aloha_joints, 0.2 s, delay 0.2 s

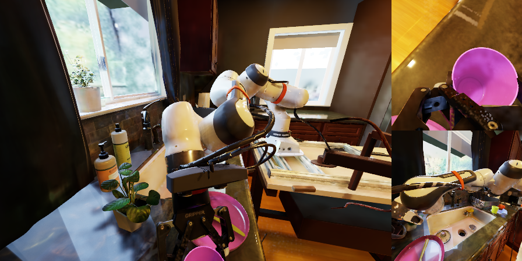R joints 31 69 48 -68 -10 144 106, 329 786 61, -32 58 -75, 82 56 9, 75. Camera 309 934 377, 21 -93 -31, -97 -22 0
[0.542, 1.210, 0.840, -1.181, -0.176, 2.506, 1.843, 0.85]

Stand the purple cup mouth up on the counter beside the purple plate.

[0.535, 1.203, 0.842, -1.195, -0.175, 2.511, 1.844, 1.00]
